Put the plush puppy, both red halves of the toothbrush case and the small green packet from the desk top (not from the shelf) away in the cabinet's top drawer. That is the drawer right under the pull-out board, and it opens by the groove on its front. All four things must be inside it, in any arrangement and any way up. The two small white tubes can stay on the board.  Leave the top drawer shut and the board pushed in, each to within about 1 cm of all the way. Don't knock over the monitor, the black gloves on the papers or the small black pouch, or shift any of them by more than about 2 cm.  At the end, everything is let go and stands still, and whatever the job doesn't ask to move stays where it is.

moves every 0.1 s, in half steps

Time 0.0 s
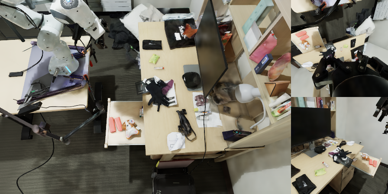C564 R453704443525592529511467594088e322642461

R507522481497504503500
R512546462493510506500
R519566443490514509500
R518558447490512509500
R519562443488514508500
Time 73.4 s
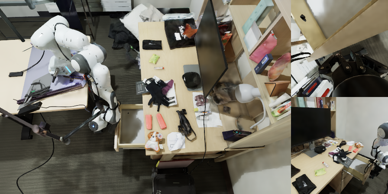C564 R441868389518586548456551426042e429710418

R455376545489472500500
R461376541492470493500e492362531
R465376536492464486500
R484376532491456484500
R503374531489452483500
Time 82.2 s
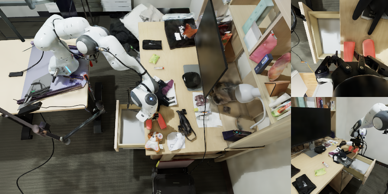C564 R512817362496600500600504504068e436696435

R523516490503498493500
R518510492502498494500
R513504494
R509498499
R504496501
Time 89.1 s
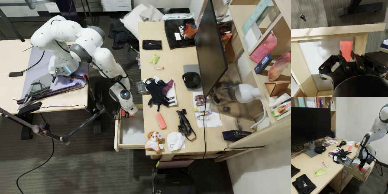C564 R474855391497600502503498600040e431693425

R542572480496498488490
R541556481496498488490
R539552483495500490490
R538548484497500490490
R538546484497500490490
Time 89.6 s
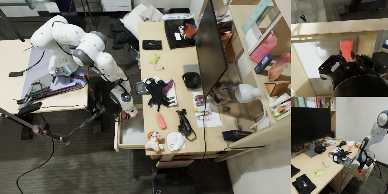C564 R475863390498600502503498600040e432700424

R535542486497500490490
R535538486497500490490
R535536487497500490490
R535534487497500490490
R533534487497500490490
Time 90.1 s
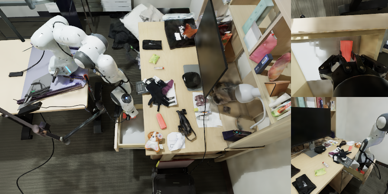C564 R475867390498600502503498600040e432704424

R533530487497500490490
R532528489497500490490
R532522489497500490490
R532520489497500490490
R532518489498500489490
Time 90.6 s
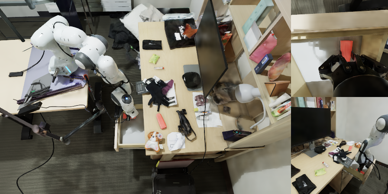C564 R475869390498600502502498600040e432706424

R530516488497500490490
R530516488497500490518
R530516488497500490518
R525516490497502490518
R515512493498504493512
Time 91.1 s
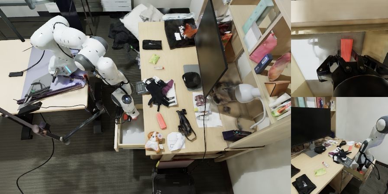C564 R478870389501600501501499600056e432708422

R508508497
R504502500
R504498501
R501496503
R499496502
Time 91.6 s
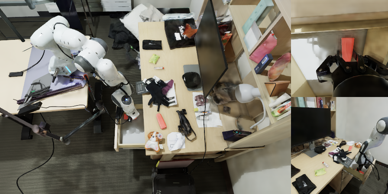C564 R479871388503600501503499600058e431710421

R497496503
R497496503
R497496503
R497496503
R497496503
R497496503
R497496501
R496496500
R496496500
R494496500
R494496498
R496496499
R497496497
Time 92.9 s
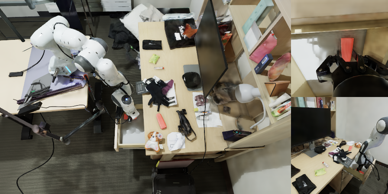C564 R479871389503600501503499600058e431710422

hold
hold
hold
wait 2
R500452500
R498402499
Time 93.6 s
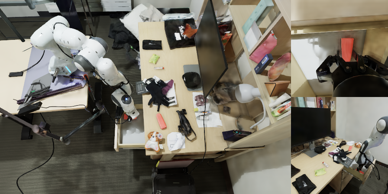C564 R479869388503600500503499600058e431706422

R498358499
R495330502
R497324501506508502500
R503324499511516504500
R519334488516530504500
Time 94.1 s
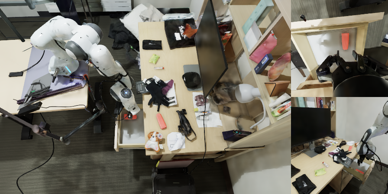C564 R482840386504600501508499600058e427684425

R536344479520540503500
R549356472523548502510
R560366465523550500510
R571376459522552500508
R580386458520554499500
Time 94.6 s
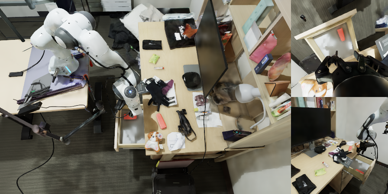C564 R491813380504599510538490592068e421669428

R589402457516554497500
R595416459511556498500
R600438463505554498500
R605456467502552501500
R586480477500538500500
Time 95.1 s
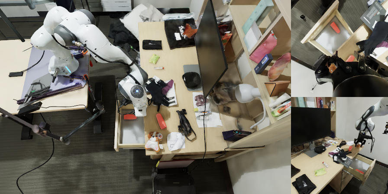C564 R506796373508599510567487573068e421669430

R590502476497536501500
R596516472493540502500
R580522475493532502500
R585526474490530503500
R582528475490528505500
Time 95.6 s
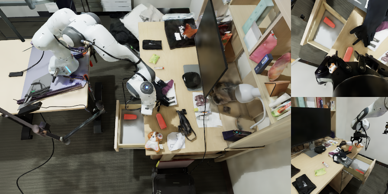C564 R518795370509600502582492556068e428675433

R578528474490528505500
R560526476492518503500
R553528477492516503500
R545526476494514504500
R541524477493514506500
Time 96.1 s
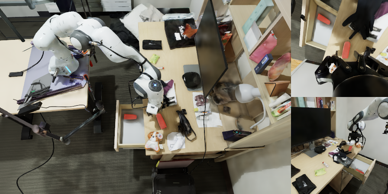C564 R528796368508600495590495544068e433684435

R539522481494510504500
R536522484494508504500
R533522487494508504500
R529522485496508505500
R528522487496506505500
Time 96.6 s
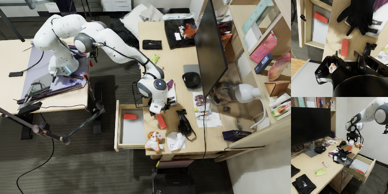C564 R532797367507599491593497537068e435690436

R524520488497504503500
R517520489
R512520492
R507518492
R505516493
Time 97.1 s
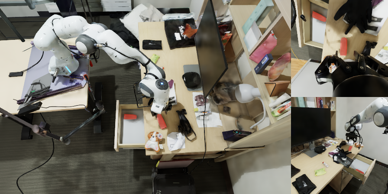C564 R534798366506599489594498535068e436693436

R505516493
R507512494
R511506493
R511498493
R508494495
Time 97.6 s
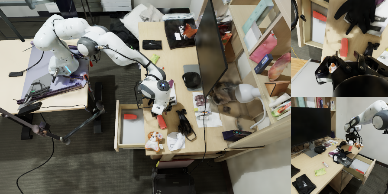C564 R535801365505599489593500536068e437696435

R504492495
R502494501
R499498502
R498500506
R498502506
R498502506
R498502506
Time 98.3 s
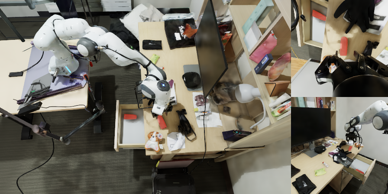C564 R535800365505599489593499536068e437697435

R499502504
hold
hold
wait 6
R500524500
R498548499
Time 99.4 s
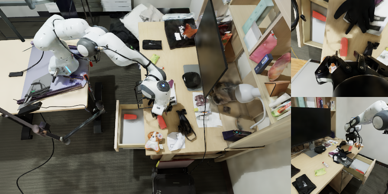C564 R535801365505599490593499536068e437697435

R501548498
R505558493
R511556489
R516552487
R520538486
